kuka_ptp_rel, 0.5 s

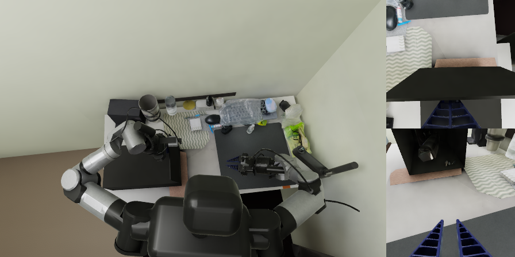R joints -54 -64 100 -72 -12 -54 -56, 315 -150 77, 8 92 -38, 100 -9 0, 21. L joints -43 72 -20 -124 96 85 116, 315 156 275, 5 -44 -89, -99 -13 1, 0. Camera 50 22 1359, 34 2 -94, 6 -100 0

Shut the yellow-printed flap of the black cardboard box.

L: PTP_REL {A1 -31.21, A2 -28.17, A3 -30.11, A4 14.27, A5 -14.53, A6 14.94, A7 -22.88}
